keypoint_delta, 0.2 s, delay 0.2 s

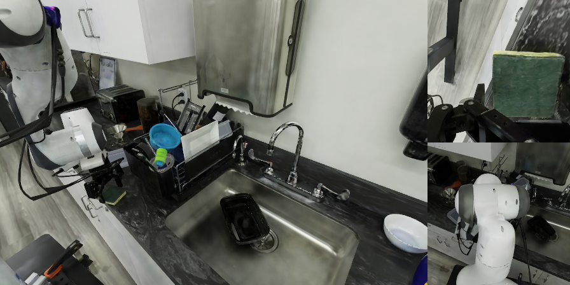R -409 582 598, 10 99 -6, 34 2 94, 88. Camera 597, -1 51 86, 100 2 0

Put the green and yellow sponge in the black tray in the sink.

R497502500511502542484498467
